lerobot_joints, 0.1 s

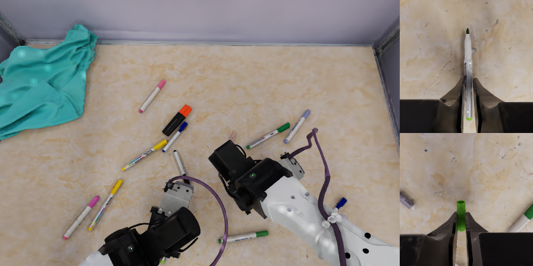R joints 38 102 67 -51 19 97, 276 -116 40, 22 -21 -95, -85 -52 -9, 11. L joints -57 90 47 -24 -13 -37, 181 54 24, 38 -19 -91, -32 -94 7, 9. Camera 163 -17 747, 36 1 -93, 1 -100 -1
{"right_j1.pos": 37.9, "right_j2.pos": 102.5, "right_j3.pos": 67.5, "right_j4.pos": -51.5, "right_j5.pos": 19.0, "right_j6.pos": 96.9, "right_grip.pos": 12, "left_j1.pos": -56.9, "left_j2.pos": 90.2, "left_j3.pos": 46.9, "left_j4.pos": -24.2, "left_j5.pos": -12.8, "left_j6.pos": -36.7, "left_grip.pos": 10}

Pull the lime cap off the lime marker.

{"right_j1.pos": 36.9, "right_j2.pos": 104.0, "right_j3.pos": 64.0, "right_j4.pos": -52.3, "right_j5.pos": 24.5, "right_j6.pos": 97.3, "right_grip.pos": 0, "left_j1.pos": -55.8, "left_j2.pos": 91.8, "left_j3.pos": 46.6, "left_j4.pos": -26.0, "left_j5.pos": -16.1, "left_j6.pos": -37.5, "left_grip.pos": 0}
